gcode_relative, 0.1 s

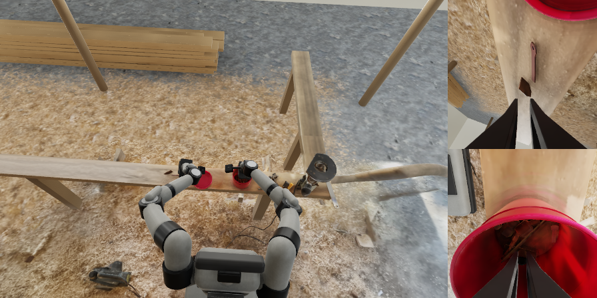R 534 -71 71, -1 8 -100, 100 4 0, 8. L 541 276 89, 28 42 -86, -95 -1 -31, 12. Camera -98 23 1357, 53 2 -85, 6 -100 2

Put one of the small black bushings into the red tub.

T1 G91 G1 X-0.6 Y0.5 Z-3.8 A0.1 B0.1 C0.0 S0.0
T2 G91 G1 X0.0 Y0.0 Z0.0 A0.0 B0.0 C0.0 S12.9
